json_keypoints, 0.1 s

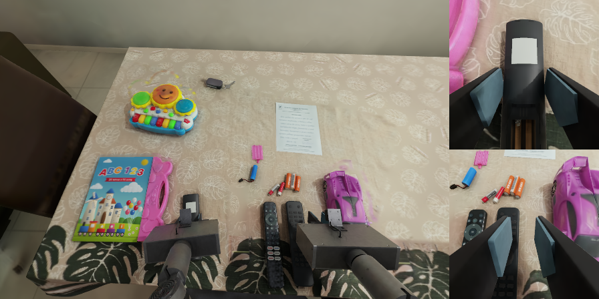R 470 -162 82, 58 1 -81, 0 -100 -1, 25. L 468 163 25, 49 6 -87, 13 -99 0, 46. Camera 374 65 608, 48 1 -88, 2 -100 0
{"right": {"points": [399.9, -162.7, 180.0, 469.6, -139.5, 82.5, 469.7, -184.3, 82.2]}, "left": {"points": [408.6, 155.0, 128.9, 472.2, 129.6, 25.0, 463.3, 195.4, 24.7]}}

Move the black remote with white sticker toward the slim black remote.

{"right": {"points": [399.9, -162.9, 180.0, 469.7, -139.3, 82.6, 469.8, -184.7, 82.3]}, "left": {"points": [407.3, 142.4, 147.6, 468.0, 138.8, 43.6, 465.7, 158.9, 43.5]}}
